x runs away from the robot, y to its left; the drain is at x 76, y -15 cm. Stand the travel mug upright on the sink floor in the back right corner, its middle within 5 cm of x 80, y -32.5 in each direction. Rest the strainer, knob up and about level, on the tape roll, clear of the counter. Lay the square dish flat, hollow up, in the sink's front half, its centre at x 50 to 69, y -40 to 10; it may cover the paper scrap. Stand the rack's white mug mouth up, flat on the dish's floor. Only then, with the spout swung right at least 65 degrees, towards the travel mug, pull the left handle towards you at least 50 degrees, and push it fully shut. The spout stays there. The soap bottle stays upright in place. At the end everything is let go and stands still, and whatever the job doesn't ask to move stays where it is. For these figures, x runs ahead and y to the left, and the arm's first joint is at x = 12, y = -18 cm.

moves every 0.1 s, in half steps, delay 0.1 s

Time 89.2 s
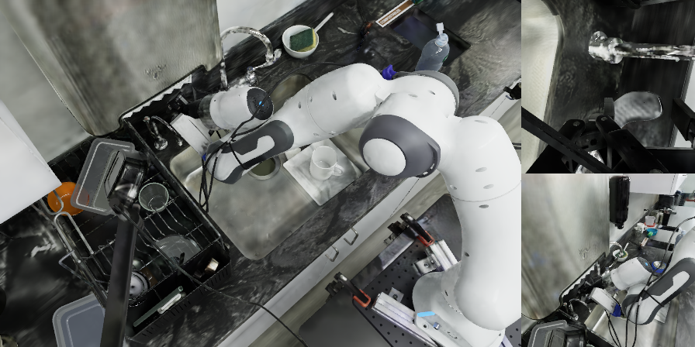C563 R442743415434568533442426535055e562645348

hold
hold
hold
hold
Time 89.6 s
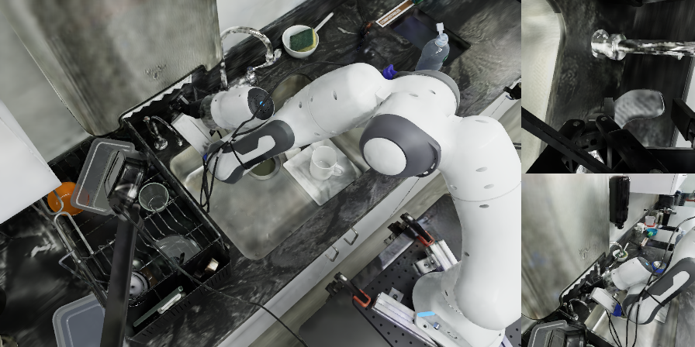C563 R443744415434568533442427535055e563645349

hold
R499500498502498499494
R501502497504496499494
R511504494511486494486
R520506491519476489490
R536506489531460480493
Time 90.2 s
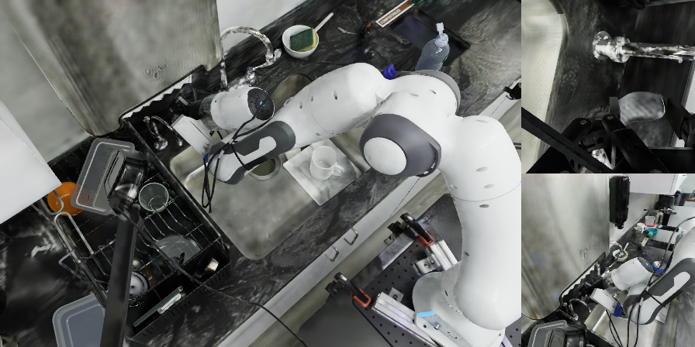C563 R443743415434568532439426529039e564644349

R553510483541446472500
R564510483548436468500
R571512485551430465500
R574512493550428463500
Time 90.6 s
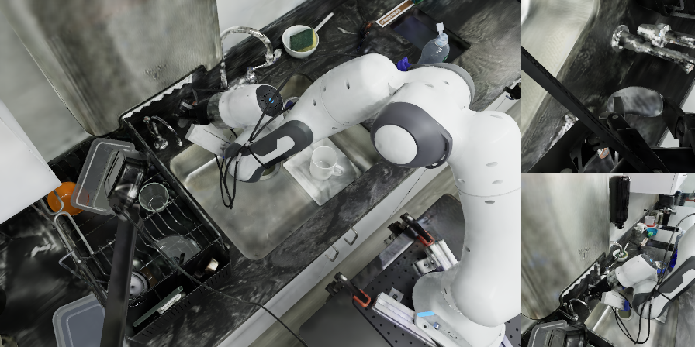C563 R449743414434569529427432495039e570641353

R576514498548428463500
R572514506545432467500
R568516512540436469500
R558518513534446475500
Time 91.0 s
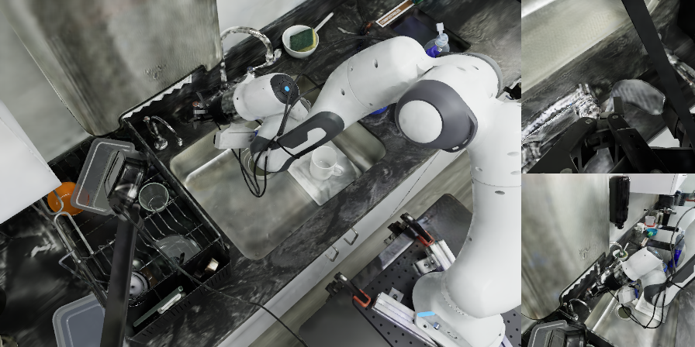C563 R458742414436573523426450455039e580639358

R546518515529454479500
R530518513521466486500
R516518509514476491500
R502516506507484495500
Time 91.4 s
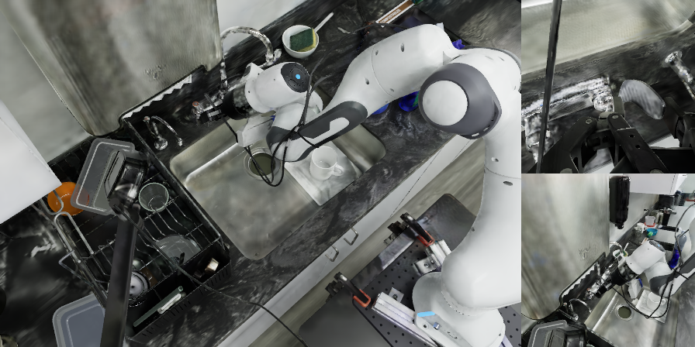C563 R466743416439577521432463437039e588638361

R496514506506490498500
R492512507504492499500e496514508
R491508510503494501500
R489506510
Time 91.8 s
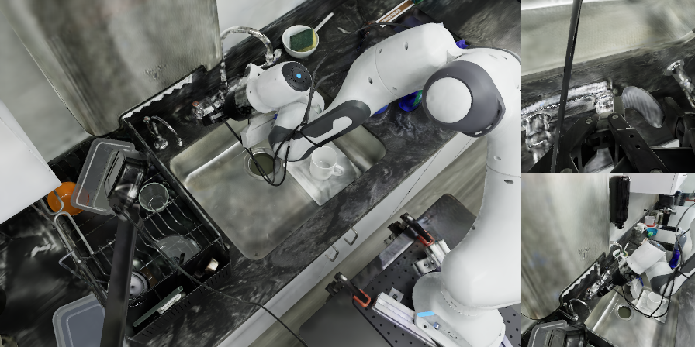C563 R466744415440578520433465434039e589638362

R490504512
R490504512
R490500512
R490498512
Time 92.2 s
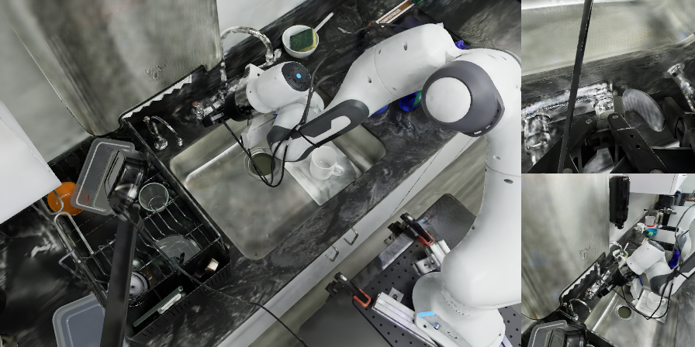C563 R466745415440578519434465433039e589639362

R491496510
R494496506
R495496504
R498496501
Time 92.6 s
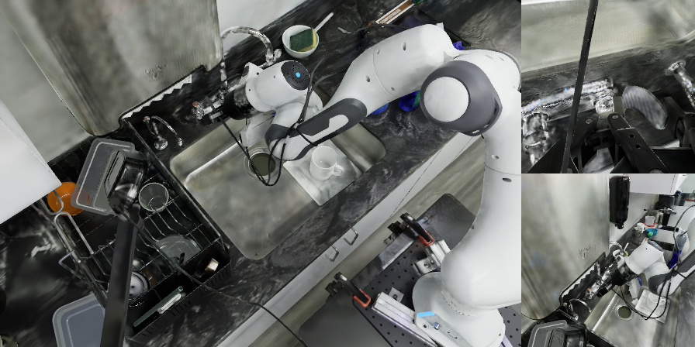C563 R465745416439577519434465433039e589640363

hold
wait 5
R496500495498504501500
R489500493497508503500
R474498488489518506500
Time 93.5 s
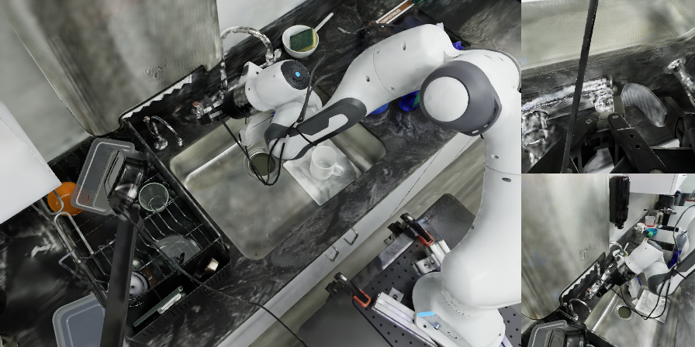C563 R464744417439576519434464434039e587640363

R460500484484528510500
R449498482478540514500
R441496485474546516500
R442492491468554518500
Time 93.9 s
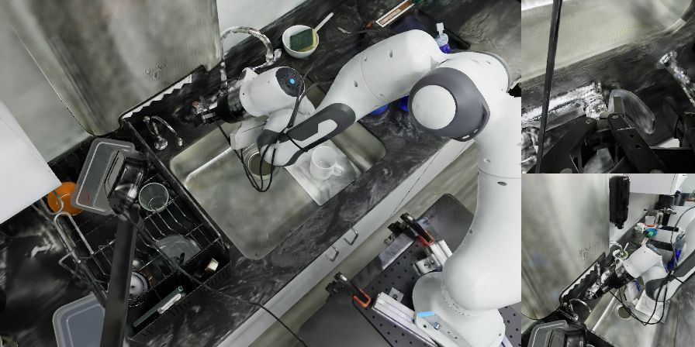C563 R458746414436574521428453449039e581641360

R443490495465558521500
R447490500463560522500
R451490505462560524500
R455490505464556524500
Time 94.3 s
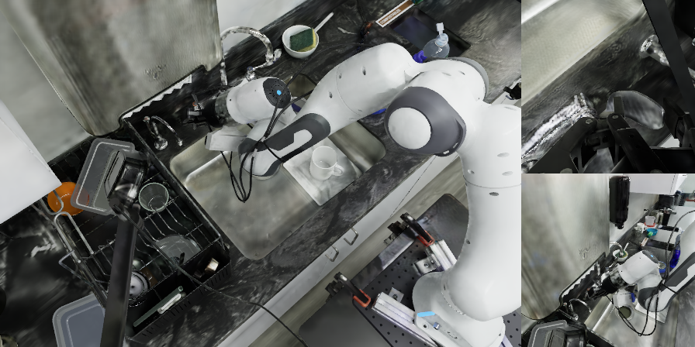C563 R451745413435572526424439480039e572642355

R457492509464552524500
R459492510468548522500
R460494514470544522500
R462496514473538520500
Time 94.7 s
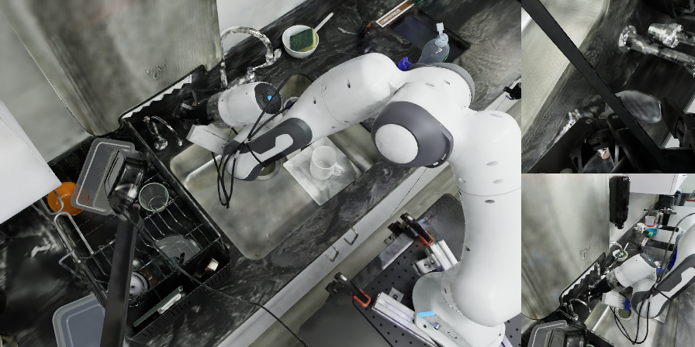C563 R447744414435570530429430509039e567643351

R463498515477532519500
R467500514480528516500
R469500515484524514500
R472500512487520511500
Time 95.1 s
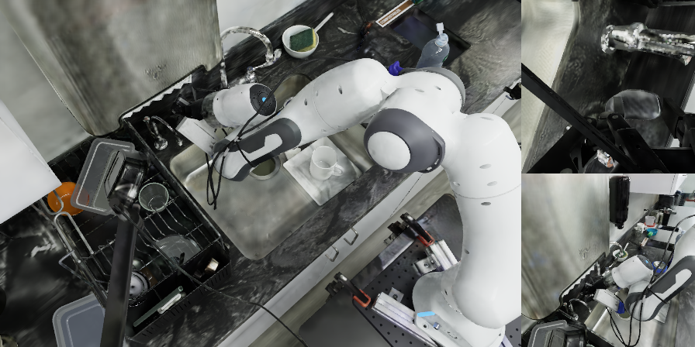C563 R444744416435569531436428525039e564644350

R474500511489518510500
R477500508491514510500
R479500507494512506500
R482500504496508506500
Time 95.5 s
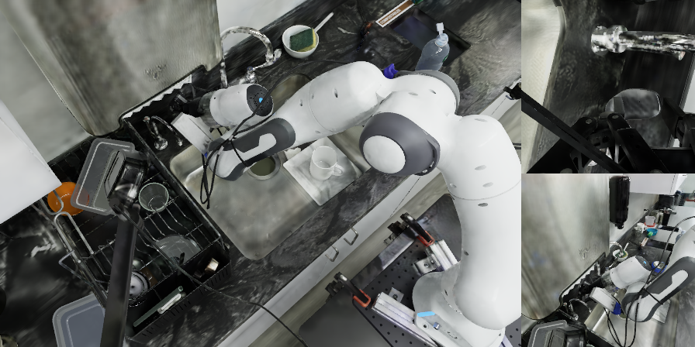C563 R442744417434568532440427532039e563646349

R484500504498506505500
R486500503498506505500
R486500503497506503500
R488500502
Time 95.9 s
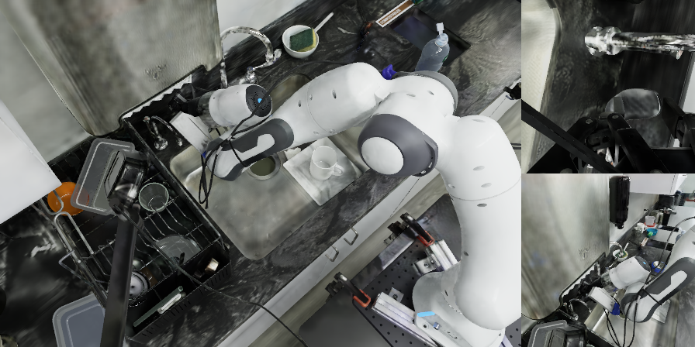C563 R441744417434568533441426534039e562646349

R490500502
R491500499
R491500499
R491500499
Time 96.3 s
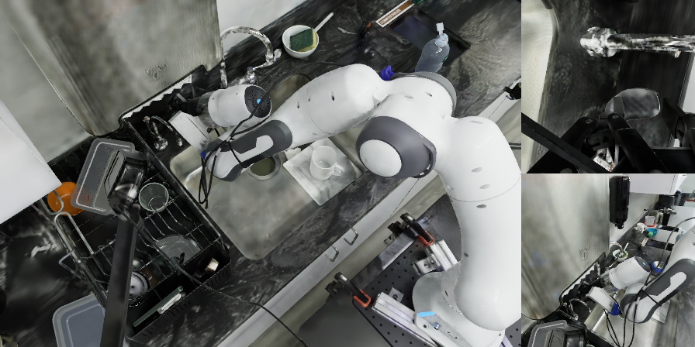C563 R441744417434568533442427535039e561646349

R491500499
R493500498501500502506
R497498497501500502506
R507492491500500500519
R525488487500500500515
R553472475499500498515
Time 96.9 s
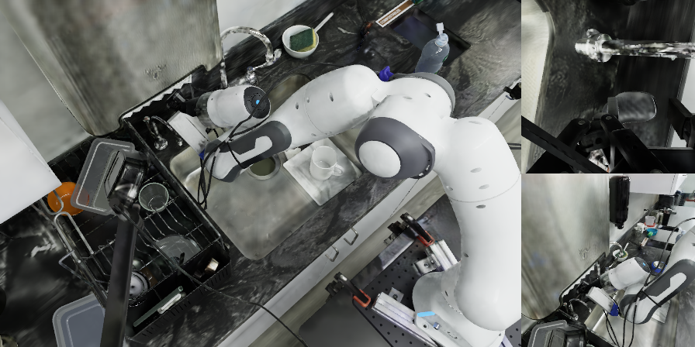C563 R440743417434567534443425534058e562646349

R579456461499500498506
R610438446497498497507
R634424435496498495500
R658414424497496492510
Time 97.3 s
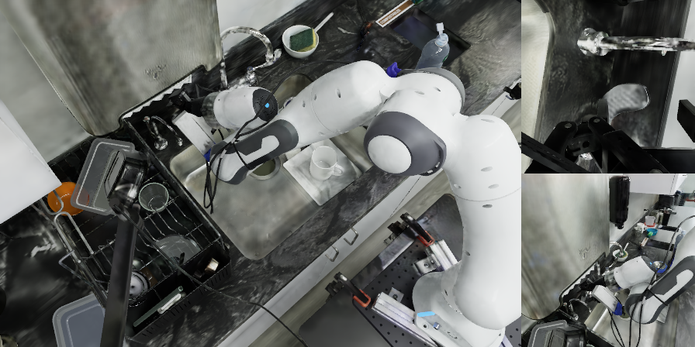C563 R446737415432564535446424535068e567639348

R675410418498496490507
R679414412498494490511
R681422412498496490505
R664438420500496487507
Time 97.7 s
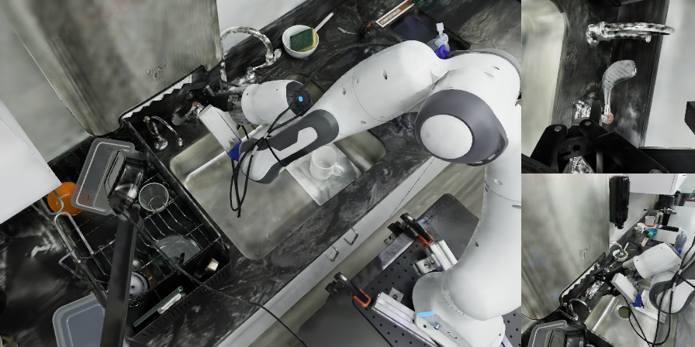C563 R464723408431564534447423536081e583625344

R648452428502496487500
R618472438502496487505
R594486447502498487500
R569502460502498487500
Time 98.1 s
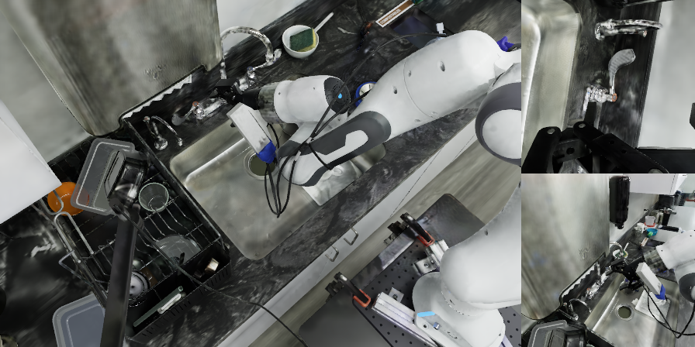C563 R478714402431564533447423536085e595616338

R550510467502498487500
R539512471500498489500
R534512475500498489500
R532510478500498489500
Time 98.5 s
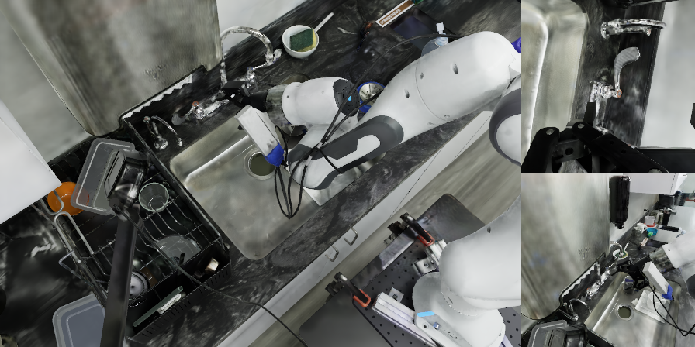C563 R480714400431564533446424536085e598614336

R531510480502498489500
R529508485503498490500
R521504488502500493500
R512500493
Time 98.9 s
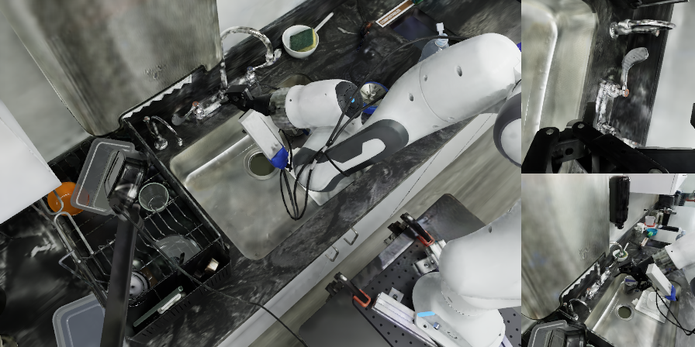C563 R483716398433567533443426535085e598612334

R504498499
hold
R494498502
R494500502
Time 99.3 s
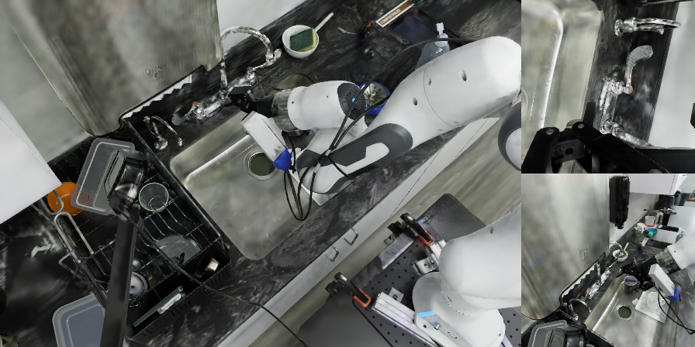C563 R485715398435568534442426535085e599611332

R494500502
R494500502
R494500502
R494500502
R494500502
R494500502
R494502502
R494502502
R494500502
R494500502
R496500501
hold
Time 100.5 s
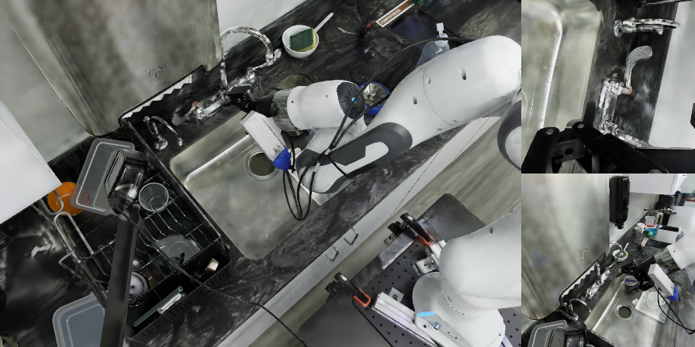C563 R484716398434568533442426536085e599612332

hold
hold
hold
hold
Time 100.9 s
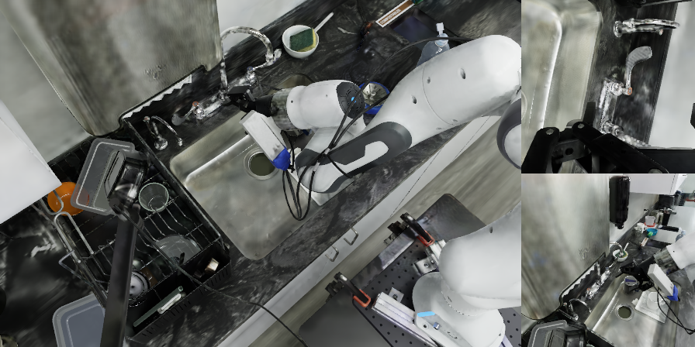C563 R484716398434568533443426536085e599612333

hold
hold
hold
hold
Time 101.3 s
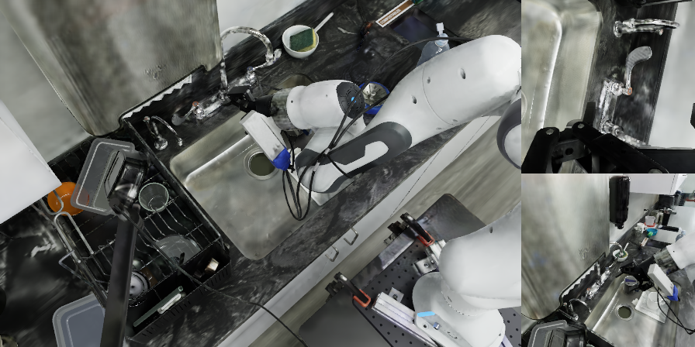C563 R484716398434568533443426536085e599612333

hold
hold
hold
hold
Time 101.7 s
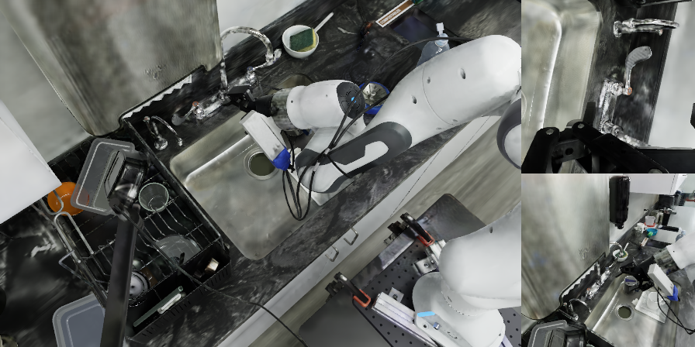C563 R484716398434567533443426535085e599612333

hold
hold
hold
hold
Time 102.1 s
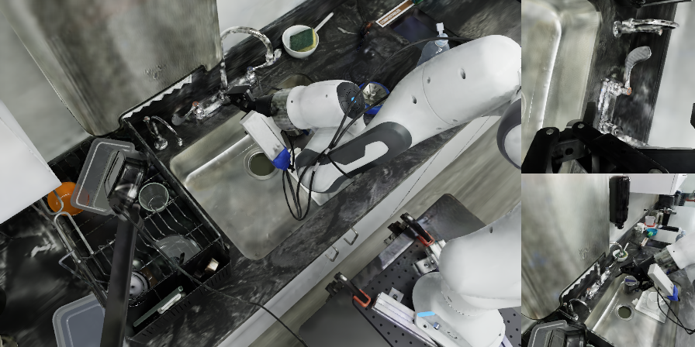C563 R484716398434567533443426535085e599612333

done
